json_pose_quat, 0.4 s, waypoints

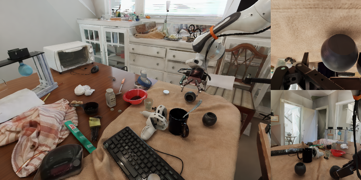R 485 -241 45, 4 72 -69, -100 1 -4, 87. Camera 382 544 503, 45 -73 -51, -85 -52 0
{"arm": {"position": [0.485, -0.241, 0.045], "rotation": [0.292, -0.651, 0.649, 0.263], "gripper": 0.087}}

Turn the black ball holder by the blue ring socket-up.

{"arm": {"position": [0.472, -0.235, 0.080], "rotation": [0.086, -0.699, 0.704, 0.089], "gripper": 0.088}}
